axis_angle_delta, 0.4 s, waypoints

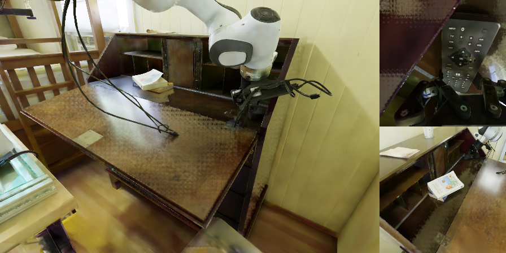R 672 -497 18, 49 15 -86, -61 76 -22, 58. Camera -9 -693 285, 72 50 -47, 57 -82 1

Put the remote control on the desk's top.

position: -0.3 0.4 0.2; gripper: 1.8
